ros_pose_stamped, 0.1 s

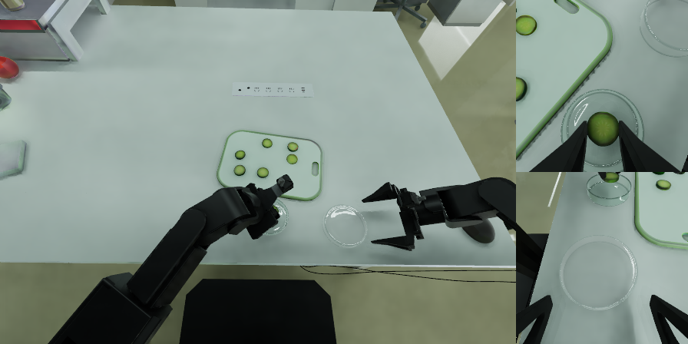R 391 -260 46, 1 79 -62, 100 -1 0, 98. L 410 -17 49, 29 -50 -82, -86 -50 0, 31. Base. Camera 218 22 577, 49 -1 -87, 1 -100 2
right_pose: {position: {x: 0.3914, y: -0.2600, z: 0.0457}, orientation: {x: -0.637, y: -0.634, z: -0.311, w: 0.309}}
right_gripper: {position: 0.0984}
left_pose: {position: {x: 0.4099, y: -0.0172, z: 0.0493}, orientation: {x: 0.826, y: -0.475, z: 0.264, w: 0.150}}
left_gripper: {position: 0.0310}
base: {forward: 0.0000, left: 0.0000, turn_left: 0.000}

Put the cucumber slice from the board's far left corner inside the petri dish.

right_pose: {position: {x: 0.3914, y: -0.2601, z: 0.0456}, orientation: {x: -0.638, y: -0.634, z: -0.311, w: 0.308}}
right_gripper: {position: 0.1000}
left_pose: {position: {x: 0.4121, y: -0.0194, z: 0.0491}, orientation: {x: 0.821, y: -0.476, z: 0.276, w: 0.150}}
left_gripper: {position: 0.0290}
